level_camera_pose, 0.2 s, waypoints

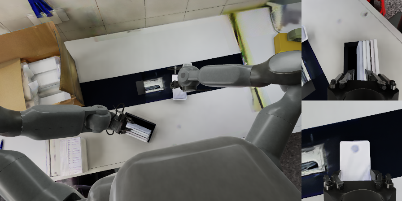R 164 1037 387, -1 98 22, 100 0 1, 72. L -93 978 153, 41 91 5, -38 22 -90, 30. Camera 1081, 0 96 28, 100 0 0
R541759347499598522600500501072 L477745288541591505462522410030

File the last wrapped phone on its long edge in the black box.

R541759347499598522600500501059 L477745288541591505462522410031
